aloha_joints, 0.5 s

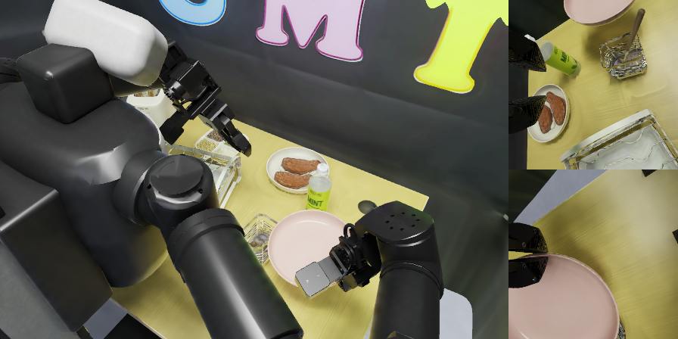R joints 80 -62 -68 -126 37 -47 49, 238 -400 161, 22 16 -96, 44 86 25, 3. L joints -60 31 -60 -119 -37 -31 -86, 381 -51 266, 30 -36 -88, 33 91 -25, 32. Camera -232 -490 924, 60 40 -69, 55 -84 0
[-1.056, 0.550, -1.050, -2.086, -0.646, -0.546, -1.507, 0.35, 1.395, -1.086, -1.188, -2.199, 0.639, -0.825, 0.862, 0.03]

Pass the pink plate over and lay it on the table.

[-1.056, 0.550, -1.050, -2.086, -0.646, -0.546, -1.507, 0.36, 1.365, -1.160, -1.008, -2.000, 0.783, -0.929, 0.702, 0.00]
